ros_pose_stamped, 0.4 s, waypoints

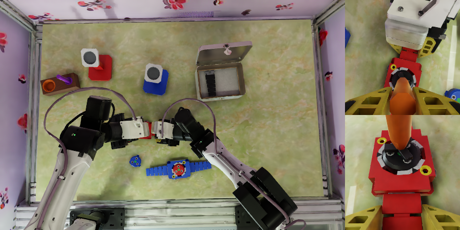R 322 79 14, 7 80 -59, 99 -10 -2, 35. L 327 141 129, 7 -52 -85, -99 -14 0, 18. Camera 307 20 862, 9 0 -100, -2 -100 0
right_pose: {position: {x: 0.3220, y: 0.0791, z: 0.0137}, orientation: {x: -0.664, y: -0.596, z: -0.328, w: 0.309}}
right_gripper: {position: 0.0350}
left_pose: {position: {x: 0.3275, y: 0.1406, z: 0.1294}, orientation: {x: 0.726, y: -0.632, z: 0.206, w: 0.178}}
left_gripper: {position: 0.0177}

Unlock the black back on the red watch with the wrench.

right_pose: {position: {x: 0.3220, y: 0.0791, z: 0.0137}, orientation: {x: -0.665, y: -0.595, z: -0.329, w: 0.309}}
right_gripper: {position: 0.0199}
left_pose: {position: {x: 0.3299, y: 0.1406, z: 0.1222}, orientation: {x: 0.728, y: -0.631, z: 0.196, w: 0.181}}
left_gripper: {position: 0.0032}
